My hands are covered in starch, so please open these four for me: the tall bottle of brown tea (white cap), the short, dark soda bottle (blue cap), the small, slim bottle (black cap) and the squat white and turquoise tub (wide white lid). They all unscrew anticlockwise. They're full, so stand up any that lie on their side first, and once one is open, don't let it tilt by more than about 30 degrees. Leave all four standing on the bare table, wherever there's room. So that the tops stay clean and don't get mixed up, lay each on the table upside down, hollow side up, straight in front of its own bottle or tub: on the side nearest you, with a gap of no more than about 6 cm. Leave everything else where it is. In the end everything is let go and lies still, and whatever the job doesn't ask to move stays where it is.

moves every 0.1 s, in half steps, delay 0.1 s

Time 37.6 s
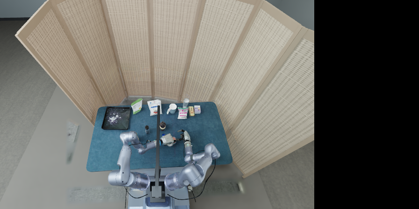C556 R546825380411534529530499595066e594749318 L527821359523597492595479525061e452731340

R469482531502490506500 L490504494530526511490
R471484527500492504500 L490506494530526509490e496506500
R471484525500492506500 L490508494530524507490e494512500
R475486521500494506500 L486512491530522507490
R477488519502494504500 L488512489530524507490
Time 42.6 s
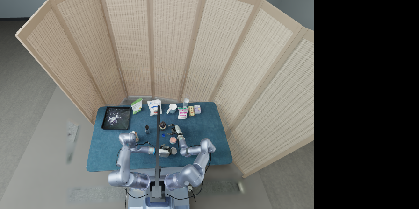C556 R525817390404525516516499599066e587746326 L520819348534565568579520442061e449735340

R442518459 L442452505484492497500
R467510476 L464472502490494500500
R469510483 L466472502488494499500
R463512484 L454464502480492499500
R447516478500502502500 L444454507480490499500
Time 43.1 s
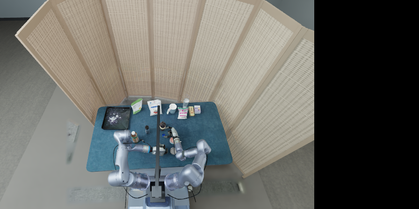C556 R515821383404525516516499599066e581754326 L509811348531573560582511444061e442726341

R445516487 L446454510476486499500
R438518491 L445452514472484499500
R460510496 L465468510482490499500
R464510502 L477474513482490501500
R457514512 L477474513472486501500
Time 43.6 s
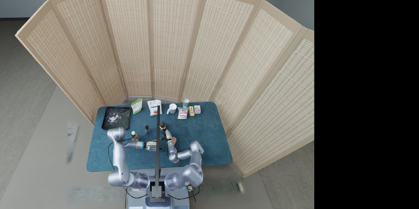C556 R502824381404524517517499598066e571762326 L497801351525585546588499453061e436714340

R445514512 L483470521470482501500
R453514514 L489478522470482501500
R463512518 L495482520470482501500
R463512520 L497484520470480501500
R469510521498498500500 L499486518472480499500
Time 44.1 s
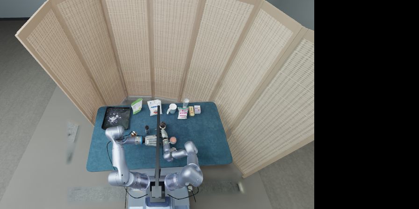C556 R492828385405524517518499598066e562765327 L494795355520595523595487470061e436707338

R471510519 L497488516472480499500
R477510519 L497490514470480497500
R477508517 L497488514470480497500e490488494
R479508515 L497490512470480495500
R481506515500498500500e474492509 L495488512470480495500
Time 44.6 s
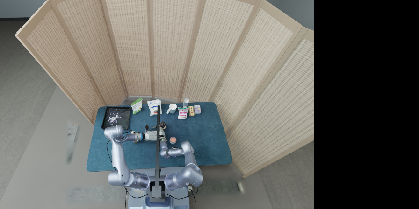C556 R485830391404524517517499599066e555765328 L494792358522598496598478496061e435702337

R483506513e475490511 L496492510470480495500
R485506513 L497490512472480493500
R490506510 L498492510472480493500
R488506505 L497492512472478493500
R494504504 L499492512472478491500
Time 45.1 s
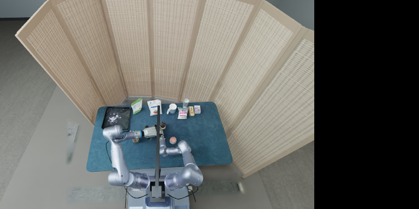C556 R483831394404525516516499599066e550764329 L493789360530592476595474518061e434701336

L500494510470478491500
Re492488508 L500494508470480491500
Re492488510 L500494510472480489500
L500494510473478487500
L498494510472478489500
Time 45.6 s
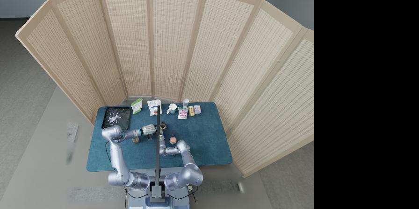C556 R482832395404524515516500599066e548764330 L493787363545580459586473543061e433701336

L500494506473478487500
L500494506473478487500
L498496506473478485500
L498494504475478485500
Re492488508 L496494504475478483500
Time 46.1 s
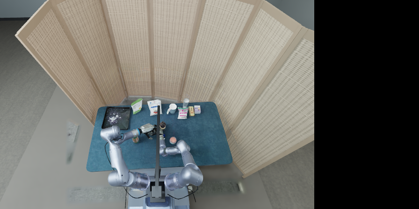C556 R482832395404524516516500599066e548763330 L493785364563561452572477565061e430703336

Re490488510 L498494504473478483500
L498496506475476483500
L500496502475478483500
L498494502475478481500
L498494504475478479500e476516495
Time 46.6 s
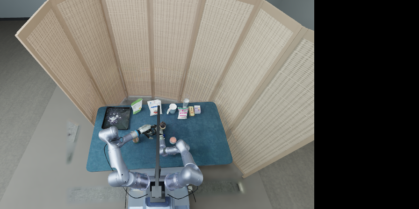C556 R482832395404524516516500599066e547762331 L492783366581539455554484583061e426705336

L498494502475478479500
L498496502477478479500
L498496502477478479500
Re492490506 L498494502477478477500
Re492488508 L498494502481480479500
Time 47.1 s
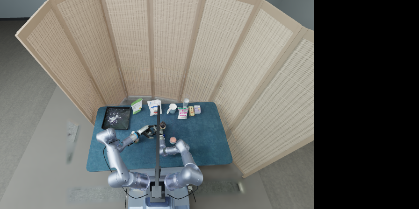C556 R482832395404524516516500599066e547762331 L491782367593513467534494594061e422710335

L500496502483482481500
L500498500490490490500
hold
hold
hold
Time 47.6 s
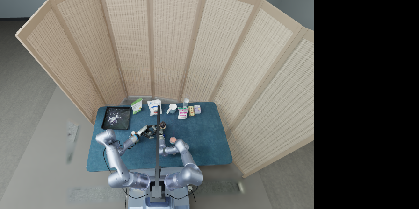C556 R482832395404524516516500599066e546761331 L491781367597501476524500597061e420713335

hold
hold
hold
R484502503
R468506505
R460510500
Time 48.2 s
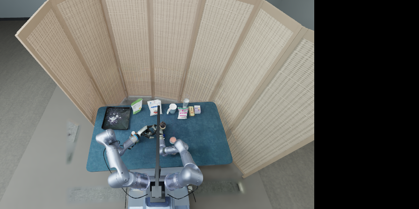C556 R480832396404525516517499599066e544761331 L491781367597501476524500597061e420713335

R464512498
R476508501
R484504499
R492502498498498502460
R496502498498498502460
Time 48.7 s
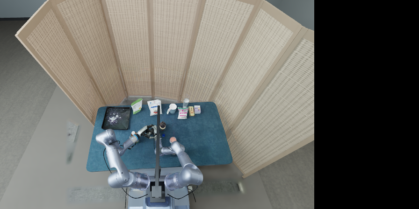C556 R474833396404524516516500599054e538763329 L491781367597501476524500597061e420713335

R500502500500500500461
R502502500500500500467
R500502498500500500467
R500502498500500500467
R502484494500496500490
R507466488500490500490
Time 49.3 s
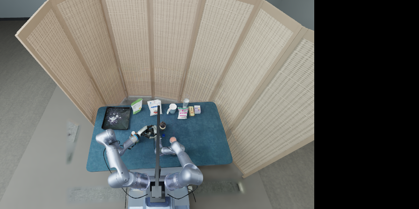C556 R474833395404524514515500599039e539762330 L491781367597501476524500597061e420713335

R519460479502480500490e548452536
R530468467502470498490e561448533
R532484457502464496490
R532488457502462498490
R532494457502462498490
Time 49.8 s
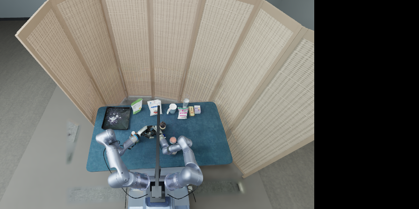C556 R479826387403524492491500600038e552752336 L491781367597501476524500597061e420713335

R532496459502462498490
R532498463500462498490
R534500466500462498490
R535502470502464498490 L498514500
R533504472504464496490 L496528498
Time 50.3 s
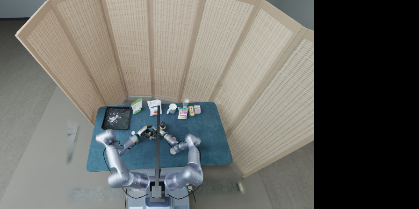C556 R486825377411522461460501592038e564746337 L491781367597501476524500597061e420714335

R531504473504464496490 L494542496
R529502475504466498490 L494548494
R527504477504470498490 L496550494
R523502477504472498490 L496548494
R521502477502474498490 L498542496
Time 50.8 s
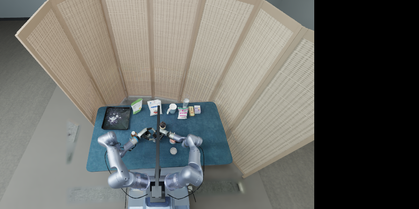C556 R494826372425523438436500577038e566746337 L490792366597501476524500597061e419724335

R519500479502474500490 L498540498
R515500481502476500490 L500536498
R513500481502478500490 L500534498
R515502485502482500490 L502532498
R515502485502484500490 L502530498
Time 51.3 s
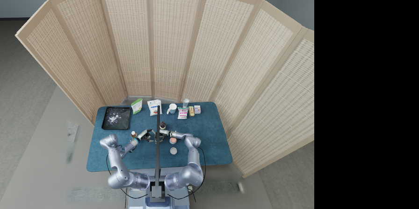C556 R499826367439524425423500563038e564749336 L489801366597501476524499597061e420733334

R511500486500486500490 L504526500
R509500488500488500490 L504524500
R504500492500492500490 L504524500
R502500496 L502520502
L502512502
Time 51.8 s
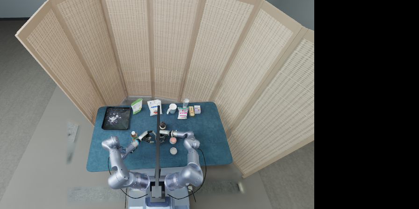C556 R501826365446524419417501556038e563754334 L490807366597501476524500597061e421739333

L502510500
L504514500
L502512502
L502510502
L502510502
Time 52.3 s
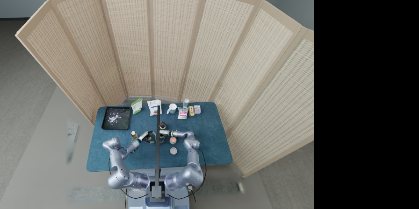C556 R501826365446524419417500556038e563754334 L491810367597501476524500597061e422741333

L502508500
hold
hold
hold
L514500499
L528500495
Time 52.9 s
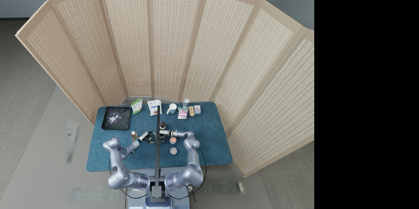C556 R501826365446524419417500555038e563754334 L491811367597501476524500597061e422742333

L526498493
L520498495
L520500497
L520498495
L514498495
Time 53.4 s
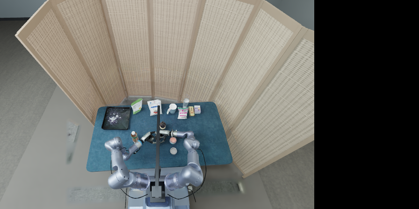C556 R501826365446524419417500555038e563754334 L497811366597501476524500597061e424743333

L512500497
L508500496498500500460
L504500498498500500460
L502500500500502500464
L502500500500502500468
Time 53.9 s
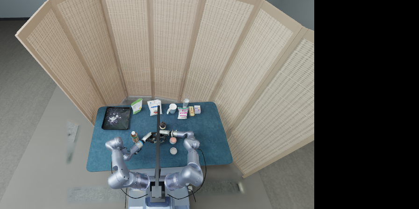C556 R501826365446524419417500556038e563754334 L499811365597501476524501597037e425743334

L502500500502500500468
L500498500502500500468
R498500498500510502490 L500498500500496500490
R498500498500522502490 L500498500500494500490
R498498502498534500490 L500496502500488498490
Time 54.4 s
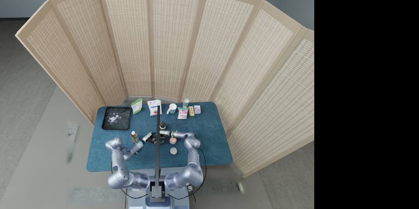C556 R501826365442525422419499559038e565752334 L499811365597502477523501597037e425744334

R498496504498538500490 L500496504500486498490
R498496502496540502490 L500496502500486498490
R500498500496540502490 L500496502500486500490
R500498500496540502490 L502496500500486498490
R498498500496540502490 L502496500500486498490
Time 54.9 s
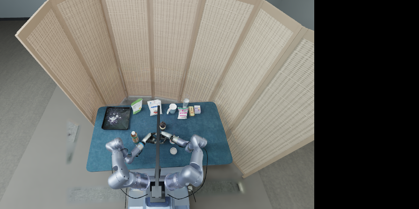C556 R501826365421526445443499582038e574744334 L499811365599502487513501599036e425746333

R498498500496538502490 L500496500500486498490
R498498498496538504490 L502496500500486498490
R498500498496540504490 L502498500500486500490
R496500496496540504490 L502498498500486500490
R496500496496538504490 L502498498500488498490
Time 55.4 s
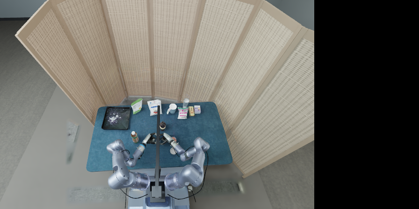C556 R501826365407526475473499596038e579750329 L498811365600501499501500600036e426750331

R496500496496538504490 L502498498500488498490
R496500496498538502490 L502498498500488500490
R494500496498538502490e478564465 L500500496500486500490
R494498496498522504490e487540475 L500494496500492500490
R494498496498508506490 L502488496
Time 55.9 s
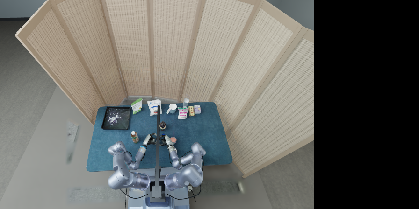C556 R501826365403525505505499600038e575763324 L498810365600501510490500600036e427754329

R496498500 L502490500
R496500500 L502496500
R496500498
R496500498
R496500498
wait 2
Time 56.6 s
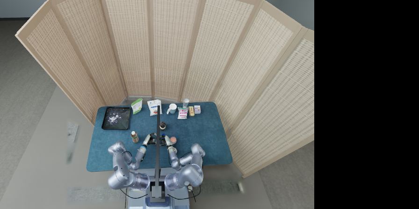C556 R501826365403524507508500600038e575765322 L498809365599501511489500599036e427753329

hold
L502472498
L502444498
R489504483500490500490 L500458496504506506490
R479510469500480498490 L492488500507510514490
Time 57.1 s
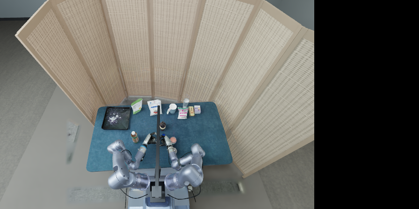C556 R500826364403523506506500600038e574765323 L499802364600501509491500600036e426750331

R462516460500472498490 L490504494511516523490
R452516462500468498490 L492504490515520527490
R453514482500476498490 L491506488517520529490
R458510502502484498490 L491506488519520529490
R471512513502492500490 L491506488519522529490
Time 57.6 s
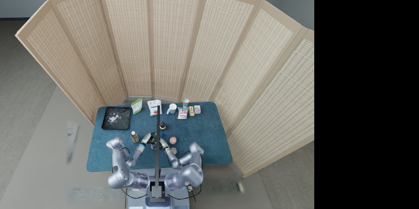C556 R489829356404524484484500599038e572763325 L498803362597523495508488599036e427742335

R484518509 L492506490519522527490
R494520506 L491508488519520527490
R498516504 L491510488521520527490e502482504
R500508504500500498535 L491510488521520525490e502486504
R502504502500500498535 L491512488521520525490
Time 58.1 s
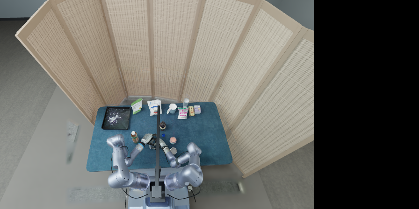C556 R485833357405524481481500598038e568765325 L497805358586547483532476592036e429737337

R504502502500500500525 L491512488521520525490
R506502504500500500507 L491512488523520525490
R524494509 L491512488523520525490
R541486516 L491512486523520523490
R546476534502496496521 L493512486521520521490
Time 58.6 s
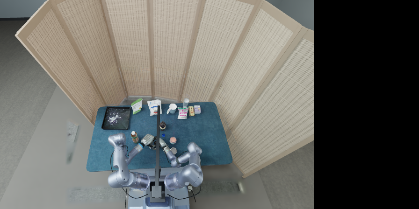C556 R488832358405524481480500598060e570763326 L495808354569569480554468578036e432734338

R542470548502492494521 L493512488519518519490
R534470548502494494512 L494510492515512513490
R508474548502492494500 L494510492517512513490
R487474555500488492500 L492510490519516517490
R486474553502490494500 L494508492515514513490
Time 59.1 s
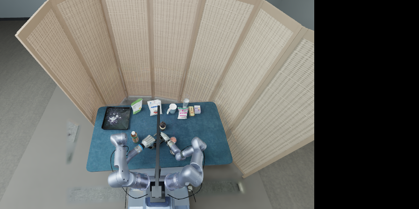C556 R494826369407528475474500597078e574751332 L494810351555582484570466563036e436735339

R472478545504492494500 L494510492517514515490
R454484538502490492500 L491512488523516519490
R463484528502494496500 L494508490516512511490e498506498
R463486520502496496500 L493510488516512511490e496508498
R451490516500494494500 L489514487523516517490
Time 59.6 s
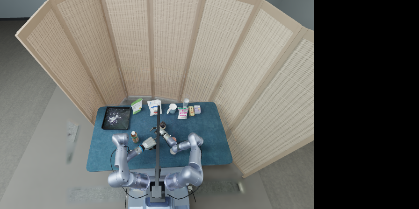C556 R486821379411533469467499594078e567743337 L492813348542590492581466547036e438736339

R437484511502492496500 L487516481525520519490
R444488503500494496500 L487518481525520519490
R450492500500494496500 L487518481527520517490
R452490500500496496500 L487518481527520517490
R458492498500496496500 L487520481527520517490
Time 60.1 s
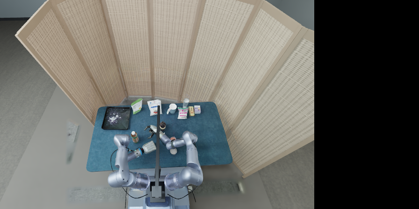C556 R472818380415538464461500592078e557739340 L489817344526596509593473524036e440740338

R460492496e476500503 L485522481527520515490
R466494498502498498500e478502501 L487524481527520515490e490526490
R466494496 L487526483527520515490e488524489
R470494499500498498500 L489530485527520513490
R472494499 L489532487527520513490
